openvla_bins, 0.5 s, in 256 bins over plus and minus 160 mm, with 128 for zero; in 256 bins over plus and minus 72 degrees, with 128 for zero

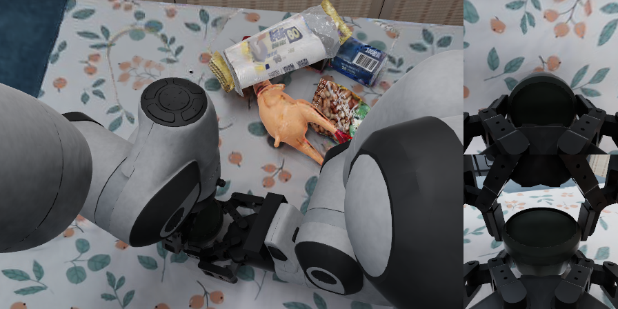R -50 115 911, -84 -14 52, 40 -81 43, 69. L -57 98 885, 1 47 88, 40 -81 43, 85. Camera 886, 0 -47 -88

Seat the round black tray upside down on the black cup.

128 128 128 128 128 128 88 131 129 127 128 128 129 135
